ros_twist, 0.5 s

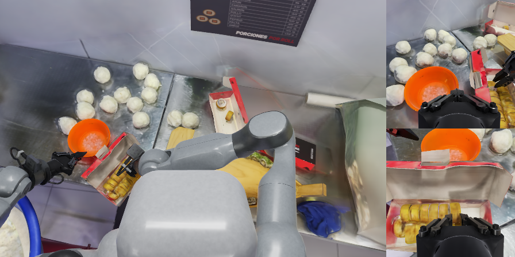R 398 202 57, 30 43 -85, 82 -57 0, 16. L 409 345 146, 61 -46 -64, -60 -80 0, 0. Camera -22 -46 1253, 43 1 -90, 0 -100 -1

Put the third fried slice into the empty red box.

right_twist: {linear: {x: 0.002, y: -0.005, z: 0.057}, angular: {x: 0.00, y: 0.00, z: 0.00}}
right_gripper: {position: 0.014}
left_twist: {linear: {x: 0.000, y: 0.000, z: 0.000}, angular: {x: 0.00, y: 0.00, z: 0.00}}
left_gripper: {position: 0.000}
